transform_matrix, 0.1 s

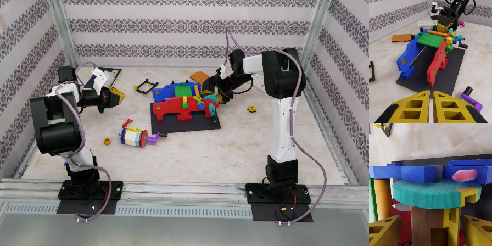R 405 -90 86, 15 71 -68, 9 -70 -71, 57. L 267 225 188, 49 -82 -30, -86 -51 0, 0. Camera -534 -14 820, 73 2 -69, 2 -100 0
right matrix: 0.984 0.088 0.153 0.405 -0.049 -0.698 0.714 -0.090 0.170 -0.711 -0.683 0.086; gripper: 0.057
left matrix: 0.149 -0.861 0.487 0.267 -0.254 -0.509 -0.822 0.225 0.955 -0.001 -0.295 0.188; gripper: 0.000

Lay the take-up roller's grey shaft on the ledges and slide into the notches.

right matrix: 0.982 0.079 0.172 0.408 -0.064 -0.715 0.696 -0.100 0.178 -0.695 -0.697 0.088; gripper: 0.058
left matrix: 0.149 -0.861 0.486 0.267 -0.254 -0.509 -0.823 0.225 0.956 -0.001 -0.295 0.188
